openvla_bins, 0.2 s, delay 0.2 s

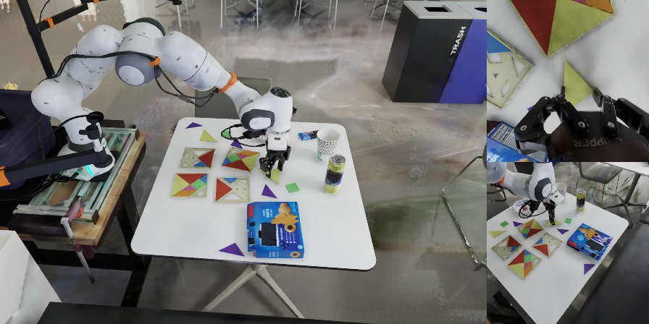R 118 38 1346, -1 77 64, 76 -41 50, 59. Camera 920, 0 -76 -65

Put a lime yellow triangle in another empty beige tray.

98 140 108 125 99 90 161
